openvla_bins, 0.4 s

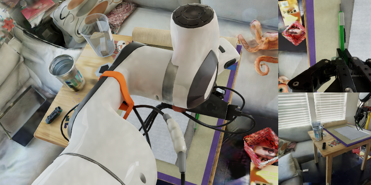R 173 24 719, 24 45 86, -91 -19 36, 8. Camera 724, -22 -52 -82

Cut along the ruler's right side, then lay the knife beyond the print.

130 124 131 127 129 128 1
